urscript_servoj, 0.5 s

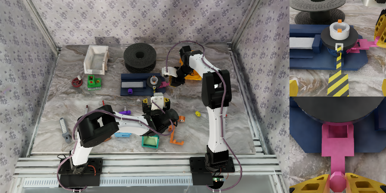R joints 10 131 105 -58 -28 -80, 441 -146 40, 0 47 -88, 100 1 0, 13. L joints -70 116 64 6 -63 -43, 299 -51 95, 94 3 -33, 4 -100 2, 80. Camera -161 -6 947, 49 1 -87, -1 -100 -1
servoj([0.1827, 2.2950, 1.8335, -1.0112, -0.4875, -1.3951]) # right
rq_move(219) # right
servoj([-1.2259, 2.0210, 1.1240, 0.1012, -1.0922, -0.7589]) # left
rq_move(36) # left

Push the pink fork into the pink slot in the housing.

servoj([0.1790, 2.3229, 1.8737, -1.0416, -0.4844, -1.4090]) # right
rq_move(254) # right
rq_move(37) # left
